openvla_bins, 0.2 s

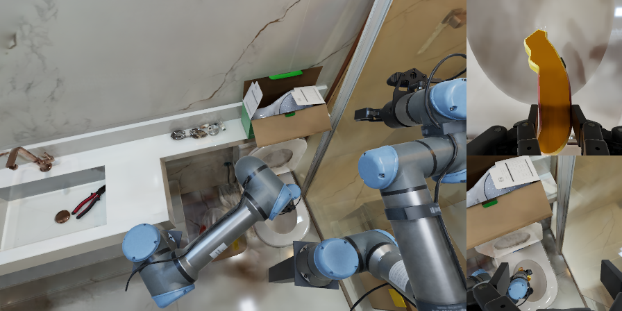R 424 -110 752, 4 -3 100, 100 9 -4, 87. L 258 245 1479, -9 24 97, -97 21 -15, 35. Camera 1046, 2 -48 -88

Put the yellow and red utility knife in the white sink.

128 128 128 128 128 128 253 110 116 103 126 125 122 1
